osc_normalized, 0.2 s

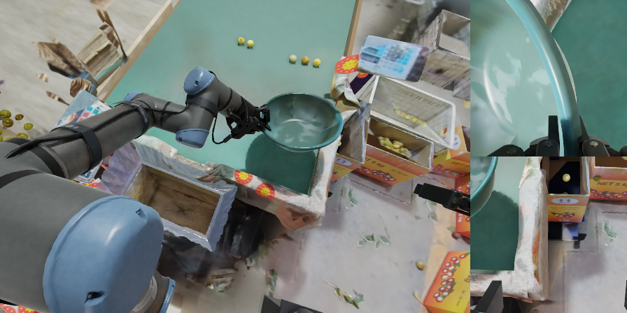R 377 -367 826, 49 1 -87, -3 -100 -2, 87. L 570 -13 577, 19 -70 -68, -49 54 -69, 12. Camera 146 36 1240, 40 3 -91, 28 -95 9

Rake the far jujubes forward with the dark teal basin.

[0.000, 0.000, 0.000, 0.000, 0.000, 0.000, -1.00, 0.074, -0.091, 0.260, -0.190, 0.125, -0.023, 1.00]
